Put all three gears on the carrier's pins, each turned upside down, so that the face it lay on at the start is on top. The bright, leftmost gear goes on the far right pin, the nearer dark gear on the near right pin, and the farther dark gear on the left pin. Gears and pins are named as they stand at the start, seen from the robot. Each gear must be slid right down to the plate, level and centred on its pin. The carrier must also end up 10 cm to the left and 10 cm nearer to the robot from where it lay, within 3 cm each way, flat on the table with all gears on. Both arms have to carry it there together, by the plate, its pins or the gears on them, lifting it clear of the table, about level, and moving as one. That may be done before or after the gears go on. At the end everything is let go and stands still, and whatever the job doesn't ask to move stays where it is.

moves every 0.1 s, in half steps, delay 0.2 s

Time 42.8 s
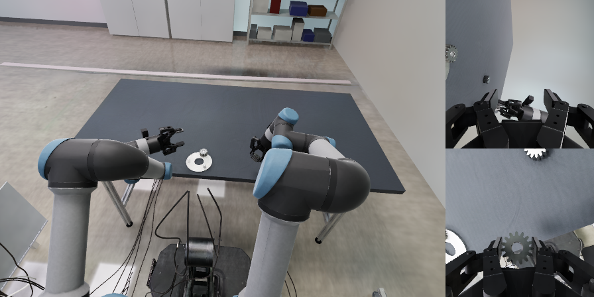C546 R545707442462592508571535438039 L464685449587508549499402518061

R354422527432570580490 L627500508500510500500
R354422529432568582490 L643502511500512500500
R360424529434566579490 L645502511500512500500
R364426531434564577490 L645502511500512500500
R386440525445554564490 L623504508500510500500
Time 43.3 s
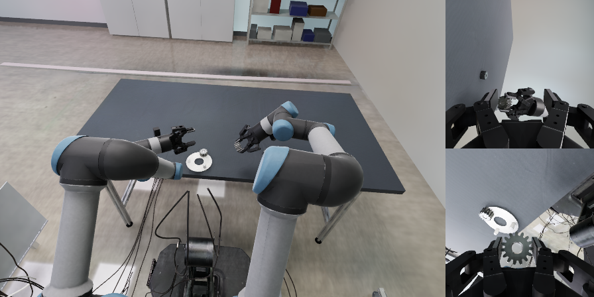C546 R524694446428569500528529408039 L480685450589508544500402517061

R405452521454544554490 L603504506500508500500
R435470513467530537490 L571504505
R458486507480518524490 L544504503
R474498502487510513490 L524504502
R486504499492504507490 L512504503
